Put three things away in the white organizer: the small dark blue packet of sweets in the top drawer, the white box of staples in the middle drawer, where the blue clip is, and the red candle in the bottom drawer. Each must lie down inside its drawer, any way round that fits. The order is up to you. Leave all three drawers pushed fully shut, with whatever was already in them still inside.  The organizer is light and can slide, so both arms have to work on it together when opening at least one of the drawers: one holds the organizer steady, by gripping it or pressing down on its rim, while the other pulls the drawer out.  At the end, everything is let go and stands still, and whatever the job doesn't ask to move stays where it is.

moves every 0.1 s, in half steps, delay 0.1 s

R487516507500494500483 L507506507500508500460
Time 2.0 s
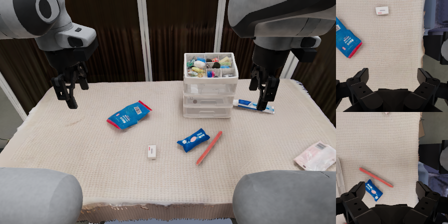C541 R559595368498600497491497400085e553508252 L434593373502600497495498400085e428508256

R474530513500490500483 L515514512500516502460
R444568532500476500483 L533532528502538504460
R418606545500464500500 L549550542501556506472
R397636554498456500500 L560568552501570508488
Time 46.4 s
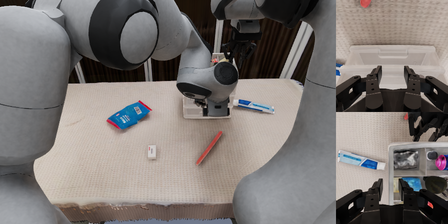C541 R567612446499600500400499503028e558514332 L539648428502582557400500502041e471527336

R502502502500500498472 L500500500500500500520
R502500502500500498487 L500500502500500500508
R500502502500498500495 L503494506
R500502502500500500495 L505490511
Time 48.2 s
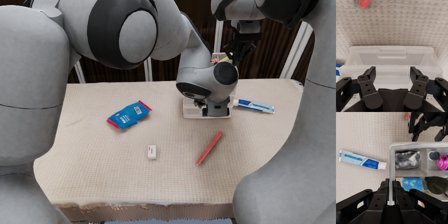C541 R567613447500600500400500503005e558514332 L539648427501582557400500502061e471526335

L495496391
L482488379
L470476384502494500500
L462466393504492500500
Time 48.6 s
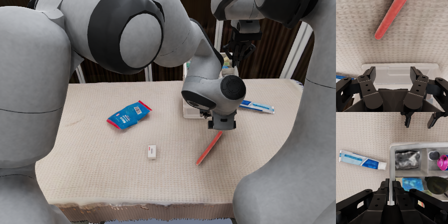C541 R567613447500600500400500503005e558514332 L544653413503583556400500505061e473525331

L460462415504492500500
L460462431502492500500
L460466449502494500500
L461470459502494500500
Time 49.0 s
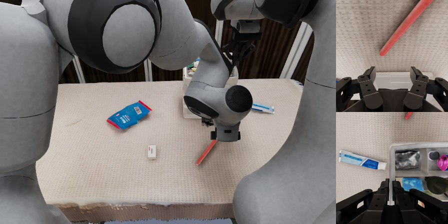C541 R567613447500600499400500503005e558514332 L544652402503583556400500505061e473521326

L463474469502494500500
L467476476504492500500
L468474482504494500500
L470474482504494500500
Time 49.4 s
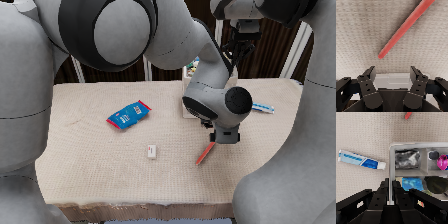C541 R567613447500600499400500503005e558514332 L543652399502583556400500505061e472520325

L470474484502494498500
L470474484502494498500
L474476485
L479478487
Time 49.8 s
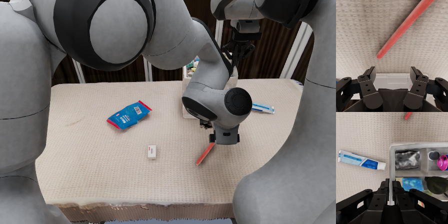C541 R567613447500600499400500503005e558514332 L541651398502582557400500503061e471519324

L487486492
L494494497
hold
L503508504
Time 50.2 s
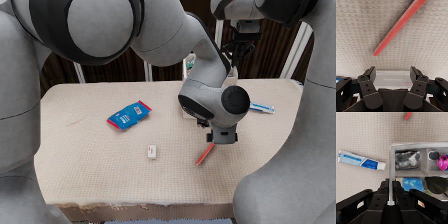C541 R567613447500600499400500503005e558514332 L538647397501582557400500502061e468516322

L505508505
L505508505
L505508505
L505508505
L505508505
L505508505
L507506505
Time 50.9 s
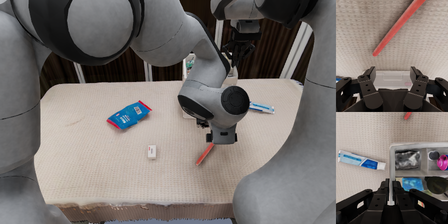C541 R567613447500600499400500503005e558514332 L538648397501582557400500502061e468516322

L507504505
L507500505
L506500503
hold
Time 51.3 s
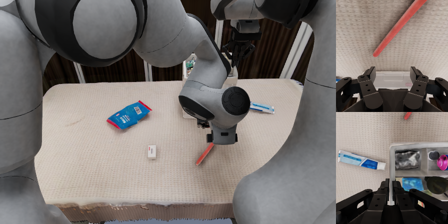C541 R567613447500600499400500503005e558514332 L539649397501582557400500502061e469517322

hold
hold
hold
L498500514500500500479
L498500532500500500479
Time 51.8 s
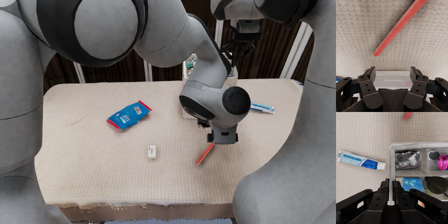C541 R567613447500600499400500503005e558514332 L539648398501582557400500502061e469517322

L499500560500500500480
L500500583500502500495
L500504581
L500506587
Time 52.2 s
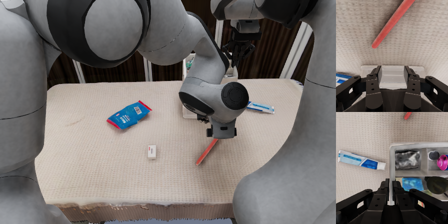C541 R567613447500600499400500503005e558514332 L539647405501581559400501501040e470518324

L500508585494504501500
L502508565494502501500
L504506555494502501500
L504506547494502499500
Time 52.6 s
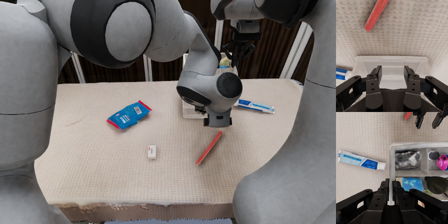C541 R567613447500600499400500503005e558514332 L538648417501581559400500501040e471522329

L506504531494502499500
L504504531494502499500
L505504529494502499500
L503504525494504499500
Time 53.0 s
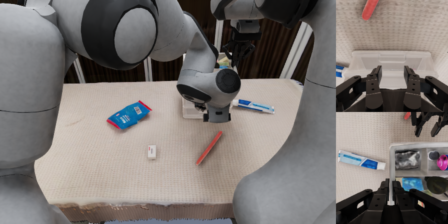C541 R567613447500600499400500503005e558514332 L538648422500580559400500501040e471524332

L503504525494504499500
L503504523494502499500
L502504516494502499500
L502504514494502499500
